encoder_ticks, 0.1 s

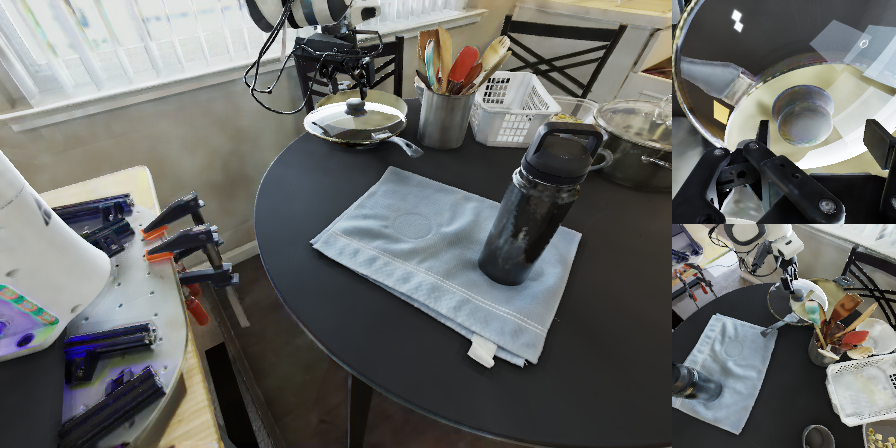R joints 3 42 21 -108 -34 163 18, 627 294 157, 25 14 -96, -49 87 0, 76. Camera 210 -402 481, 33 65 -69, 87 -49 -4
2079,2525,2286,815,1664,3898,2258,76

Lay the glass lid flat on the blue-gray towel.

2108,2572,2260,862,1661,3892,2272,76
